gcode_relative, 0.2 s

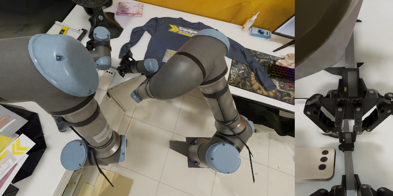R 536 219 11, 28 76 -58, 94 -35 0, 16. L 573 323 17, 10 29 -95, 94 -34 0, 28. Camera 73 1 759, 31 1 -95, 2 -100 -1

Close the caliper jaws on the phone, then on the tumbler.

T1 G91 G1 X0.0 Y-0.9 Z3.5 A0.2 B-0.2 C-0.1 S29.8
T2 G91 G1 X0.4 Y-1.1 Z0.0 A0.0 B0.0 C0.0 S42.2
